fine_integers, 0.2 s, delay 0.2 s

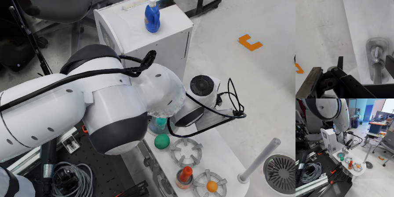R 724 89 144, 31 18 -93, -95 15 -28, 68. Camera 272 -329 1133, 23 48 -84, 90 -43 0
72359,8889,14352,-18473,20831,-1016,6803

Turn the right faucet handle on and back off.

70053,7441,16970,-18650,20877,-627,8650
